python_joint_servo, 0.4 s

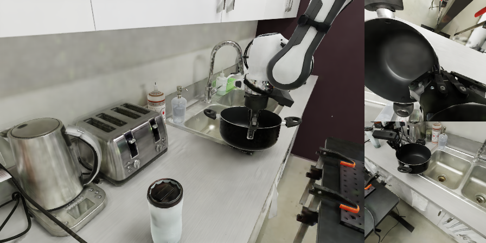R joints -24 18 12 -147 -13 164 -20, 429 -75 128, -3 0 -100, -32 95 1, 5. Camera 284 617 526, 48 -75 -46, -84 -54 2
arm.servo_j([-0.426, 0.314, 0.207, -2.563, -0.223, 2.859, -0.341])
arm.gripper.move(0.005)

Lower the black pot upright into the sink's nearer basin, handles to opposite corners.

arm.servo_j([-0.536, 0.376, 0.217, -2.449, -0.222, 2.827, -0.570])
arm.gripper.move(0.000)
